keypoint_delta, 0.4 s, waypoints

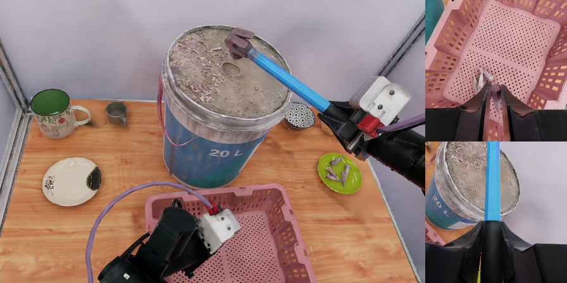R 248 365 340, -63 20 75, 51 -63 59, 21. L 99 688 218, 69 54 48, 56 3 -83, 14. Camera 867, 13 81 57, 99 -16 0

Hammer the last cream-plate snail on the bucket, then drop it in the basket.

R465515500577437566553452523 L514552522472515533422520538
